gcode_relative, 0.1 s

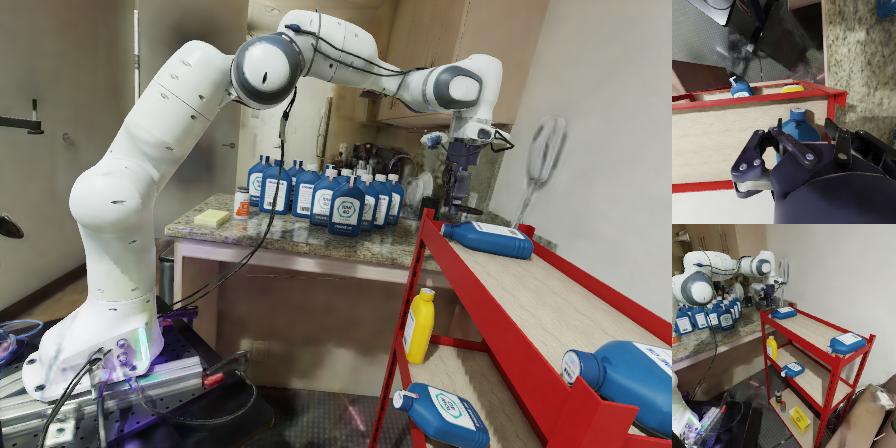R 617 -359 194, 1 -1 -100, 85 53 0, 73. Camera -196 -661 342, 75 61 -27, 66 -74 15

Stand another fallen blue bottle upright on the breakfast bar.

G91 G1 X-0.4 Y0.1 Z-7.1 A0.0 B0.0 C0.0 S73.2
